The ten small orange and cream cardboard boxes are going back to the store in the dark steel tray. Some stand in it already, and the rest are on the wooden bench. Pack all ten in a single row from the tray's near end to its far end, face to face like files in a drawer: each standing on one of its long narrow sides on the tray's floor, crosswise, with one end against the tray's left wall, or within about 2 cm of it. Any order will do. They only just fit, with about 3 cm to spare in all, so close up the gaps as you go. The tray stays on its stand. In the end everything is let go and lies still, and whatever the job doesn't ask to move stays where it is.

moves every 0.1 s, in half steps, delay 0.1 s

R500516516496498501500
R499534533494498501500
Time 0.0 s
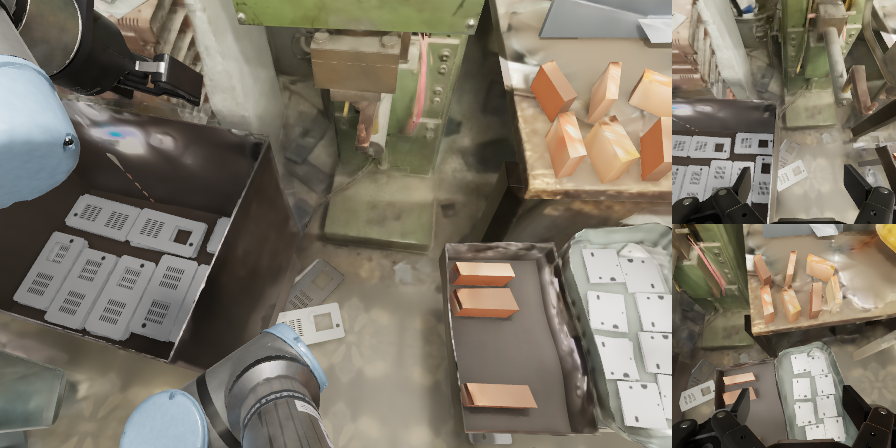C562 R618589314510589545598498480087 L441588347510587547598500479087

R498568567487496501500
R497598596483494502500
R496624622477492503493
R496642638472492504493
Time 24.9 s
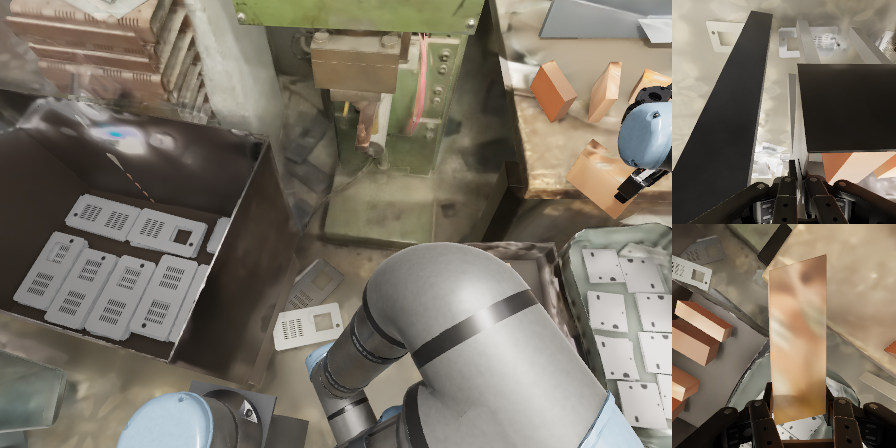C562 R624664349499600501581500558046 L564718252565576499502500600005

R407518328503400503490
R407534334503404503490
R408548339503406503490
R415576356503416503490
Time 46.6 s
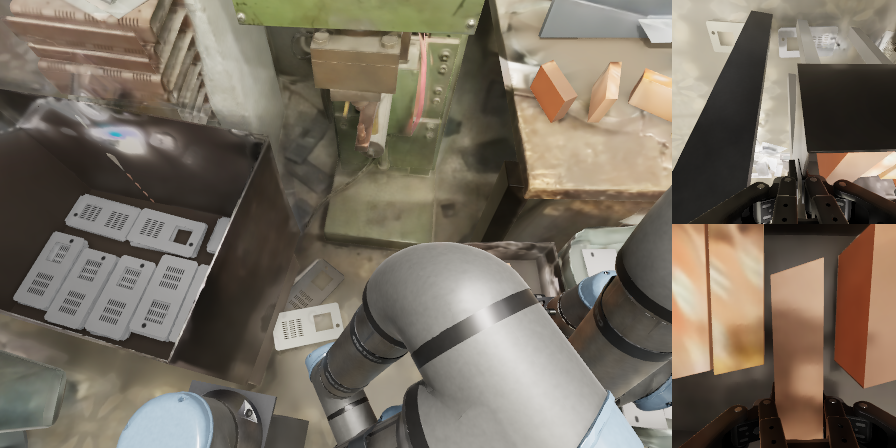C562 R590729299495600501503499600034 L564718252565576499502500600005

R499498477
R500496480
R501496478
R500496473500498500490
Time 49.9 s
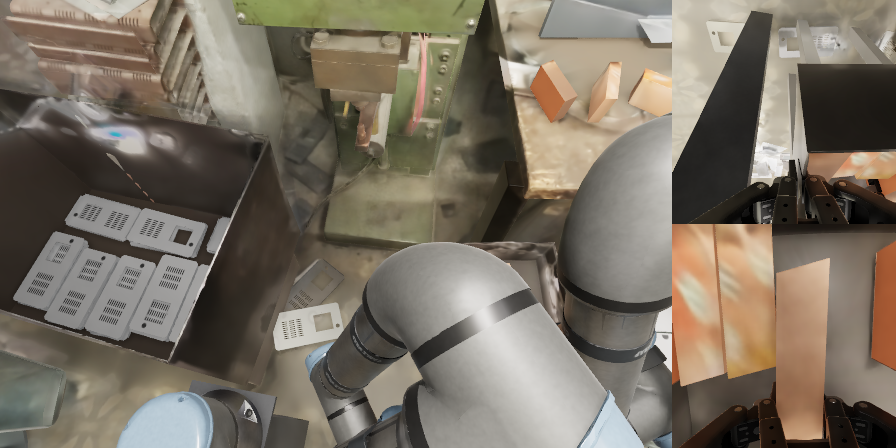C562 R590729287495600501506499600035 L564718252565576499502500600005

R546500498500502500514
R562498495
R569496495
R569496495
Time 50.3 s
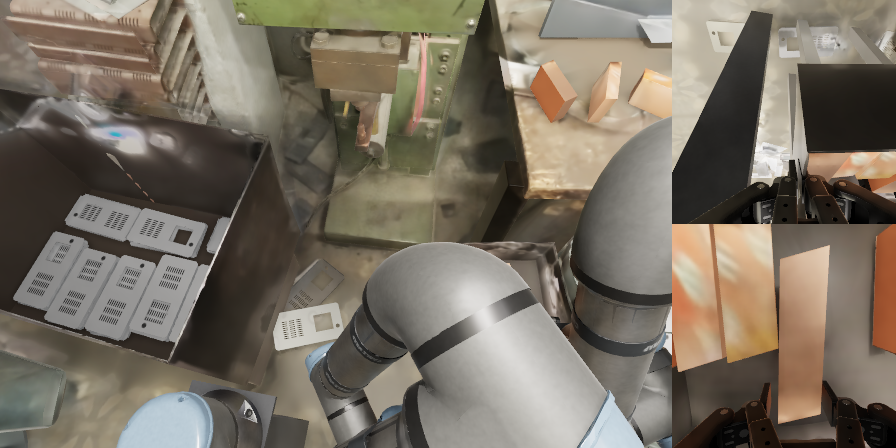C562 R595729287496600501507499600051 L564718252565576499502500600005

R554496497
R539498500
R524498501
R514500503
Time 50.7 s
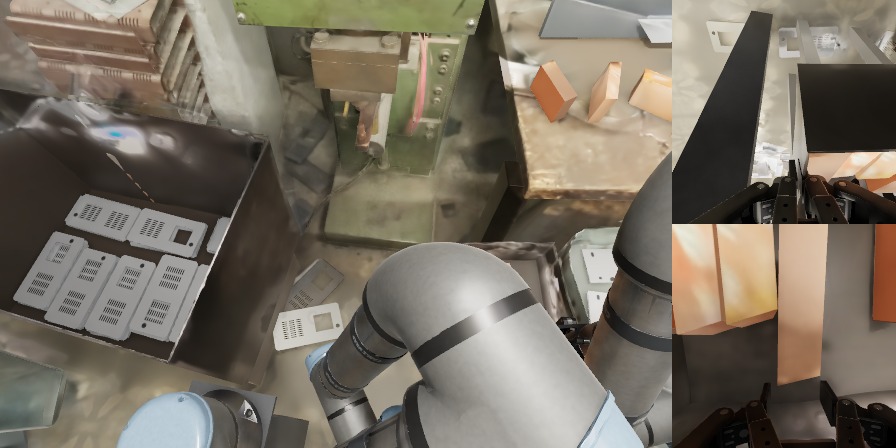C562 R602729287496600501507499600051 L564718252565576499502500600005

R507500504500496500485
R501500504500490500485
R497500503500478500467
R493500503500468500467
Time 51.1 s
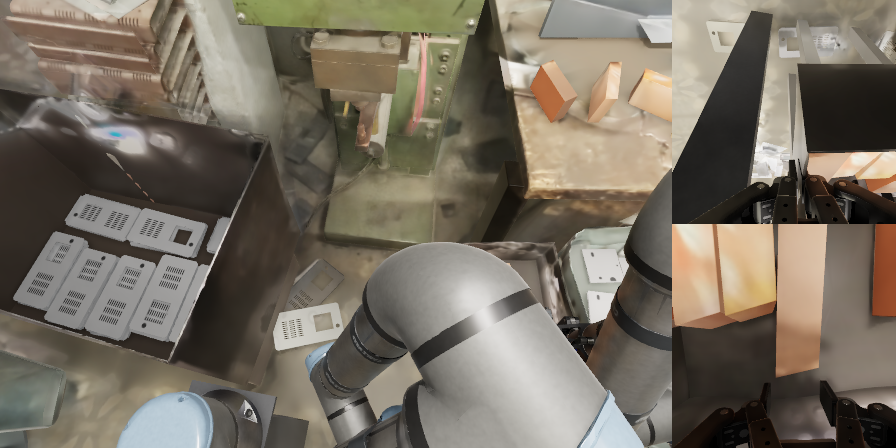C562 R603729287496600501505499600044 L564718252565576499502500600005

R487498503502458500461
R481496504502452500464
R475494503502460500478
R471492502502472500483
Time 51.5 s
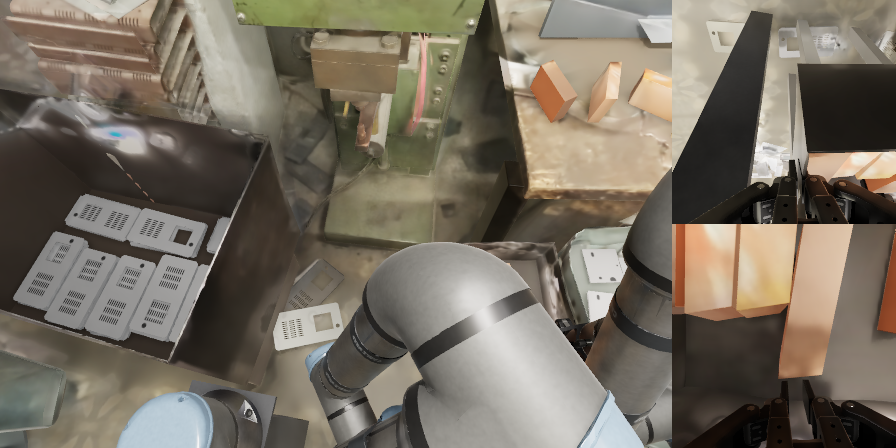C562 R602729287496600501490498599011 L564718252565576499502500600005

R469492501500484500500
R467492503500492500500
R467492503
R467494501
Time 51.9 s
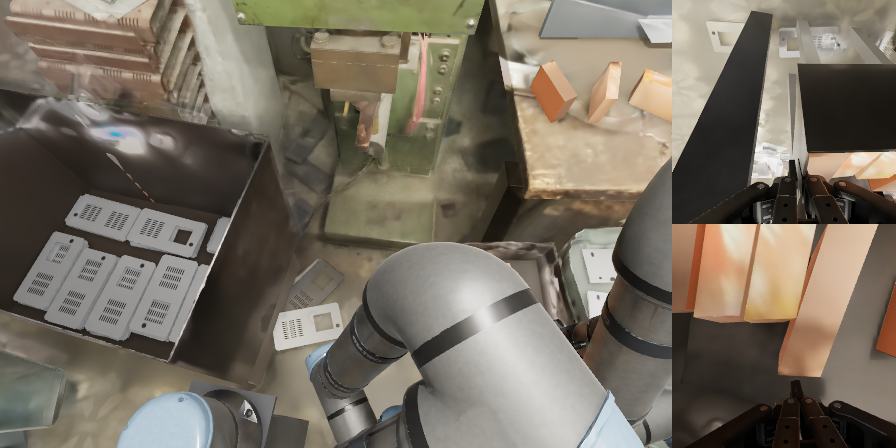C562 R598728288496600501481498598000 L564718252565576499502500600005

R467494501
R467494501
R467494501
R467494501
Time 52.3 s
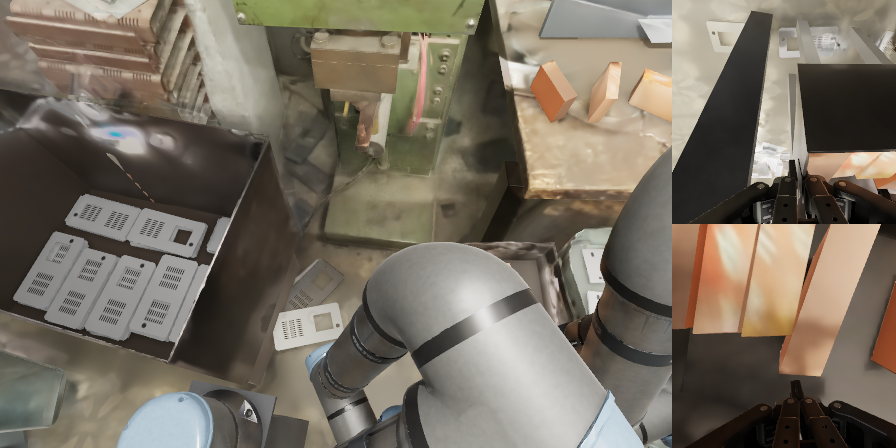C562 R595727288496600501481498598000 L564718252565576499502500600005

R467494501
R467494501
R467494501
R467494501
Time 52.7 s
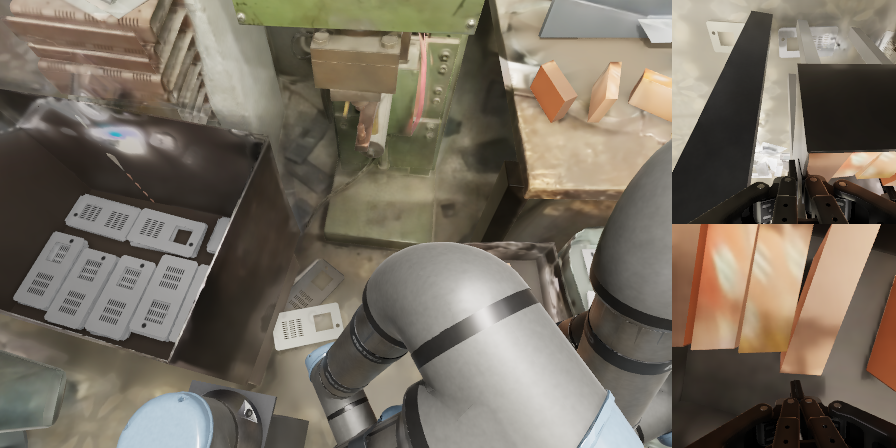C562 R591726288496600501481498598000 L564718252565576499502500600005

R475496501
R484496500
R490498500
R494498499
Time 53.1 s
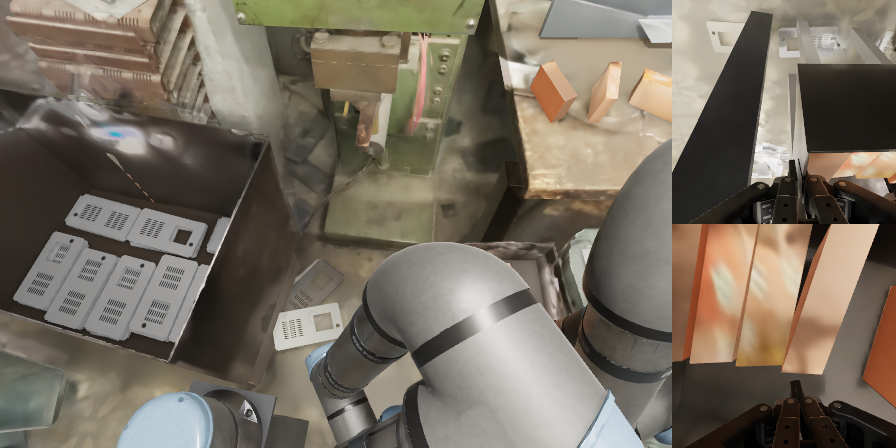C562 R588726289496600501481498598000 L564718252565576499502500600005

R496500499
hold
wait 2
R509480498
R519460498
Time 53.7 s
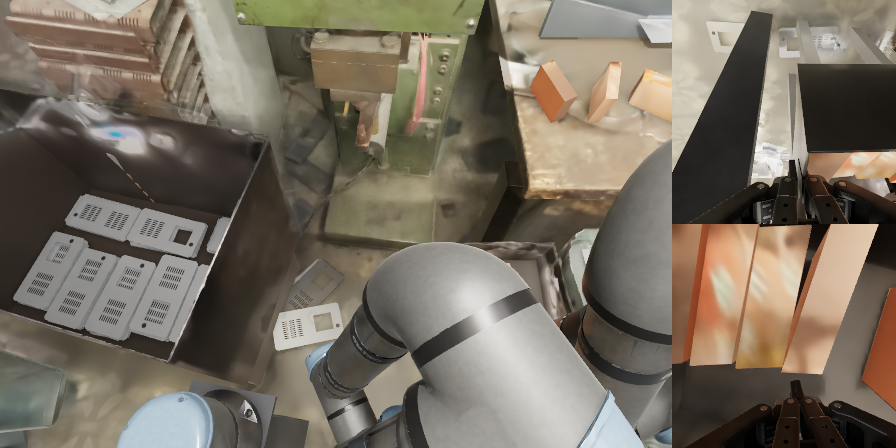C562 R587726289496600501481498598000 L564718252565576499502500600005

R522412503500506502500
R523370509500510500500
R519332516500516500500
R516308522500522500500
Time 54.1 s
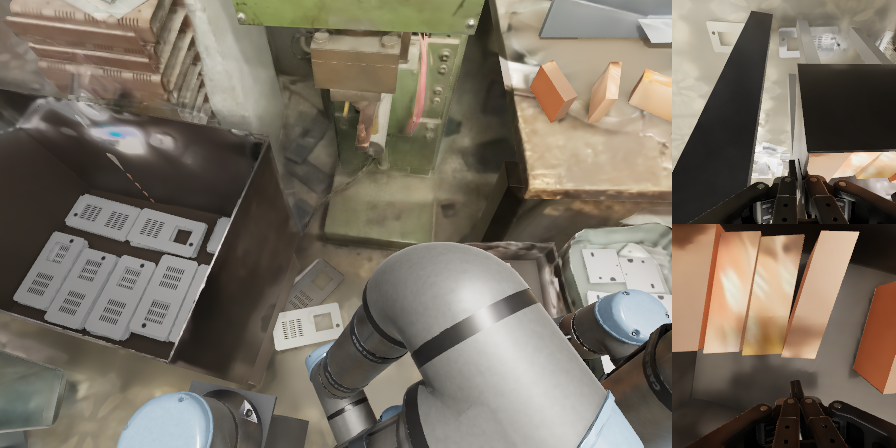C562 R589717289495600501482498598000 L564718252565576499502500600005

R516296538500528500500
R519288553498534500500
R526300586498544500514
R533316612498550500507
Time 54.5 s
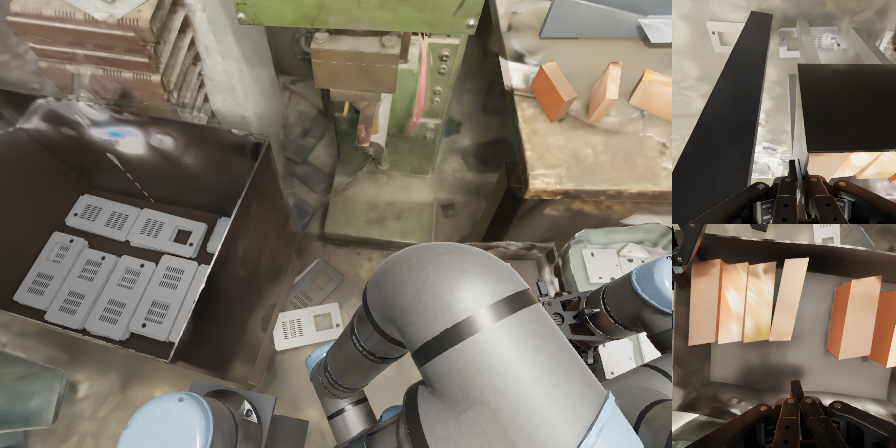C562 R591694294495600501493498600000 L564718252565576499502500600005

R540352644498556498512
R547384670498560498512
R550420691498564498507
R554448704498564498510
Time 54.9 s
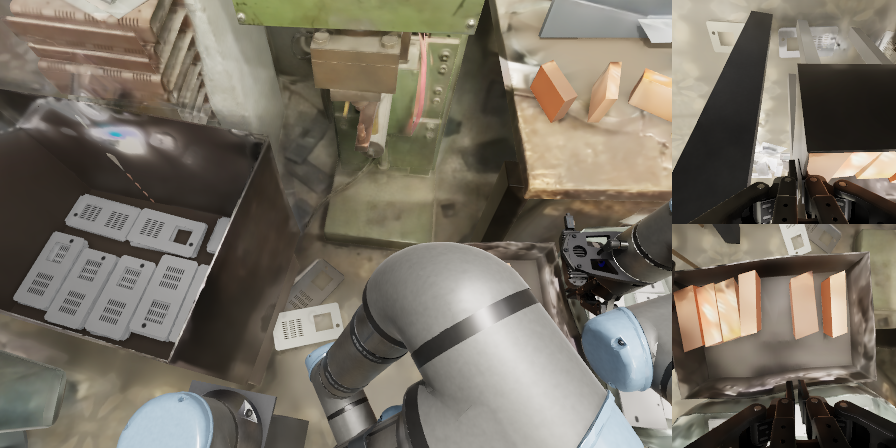C562 R594675310496600502515499599010 L564718252565576499502500600005

R554468710498566498514
R555480715498566500513
R555486717498566500514
R557490717498566500512
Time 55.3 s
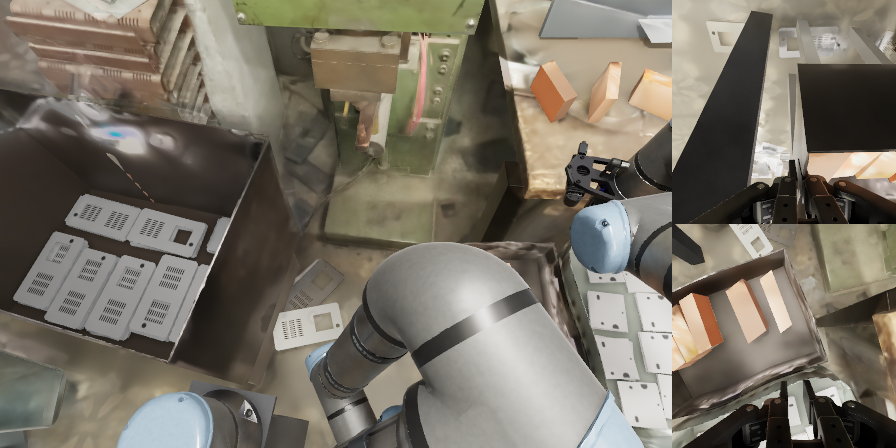C562 R600670335497600502541499591021 L564718252565576499502500600005

R557492717498566500514
R557492717498564498512
R555492717497564497513
R555492717497564497512
